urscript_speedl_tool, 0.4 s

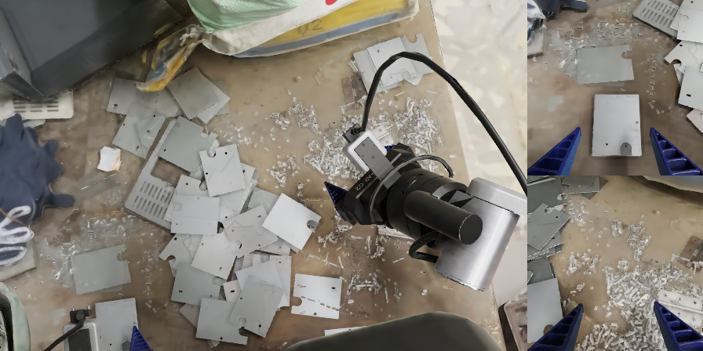R 122 1030 284, -50 71 50, 71 0 71, 70. L -217 1034 42, -10 74 67, 99 0 15, 68. Camera 1097, 0 97 26, 100 0 0

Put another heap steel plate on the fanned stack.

speedl(in_tool([-0.025, -0.201, -0.027, 0.33, 0.00, -0.33]), a=5) # right
rq_move(84) # right
speedl(in_tool([0.000, 0.000, 0.000, 0.00, 0.00, 0.00]), a=5) # left
rq_move(89) # left
